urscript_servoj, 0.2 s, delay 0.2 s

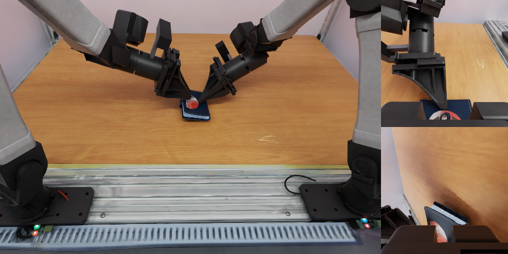R joints 22 121 69 -16 -54 29, 290 -25 37, -11 83 -55, 2 -55 -84, 0. L joints -28 101 44 18 52 32, 285 21 59, 6 -92 -39, -100 -7 0, 16. Camera -196 31 425, 70 -3 -71, -3 -100 2
servoj([0.3887, 2.1037, 1.1978, -0.2868, -0.9430, 0.5047]) # right
rq_move(255) # right
servoj([-0.4872, 1.7637, 0.7683, 0.3172, 0.9035, 0.5589]) # left
rq_move(199) # left

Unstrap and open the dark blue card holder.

servoj([0.3964, 2.1104, 1.1910, -0.2947, -0.8545, 0.4846]) # right
servoj([-0.4791, 1.7704, 0.7449, 0.3146, 0.8759, 0.5643]) # left
rq_move(255) # left
